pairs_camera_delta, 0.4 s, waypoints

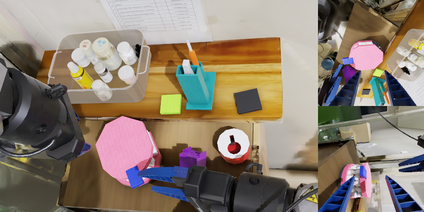R -12 137 697, -90 -6 43, -33 -54 -77, 65. L -135 44 663, 25 22 94, -43 -85 32, 50. Camera 717, -28 -44 -85

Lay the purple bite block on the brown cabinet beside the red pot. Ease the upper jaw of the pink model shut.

done
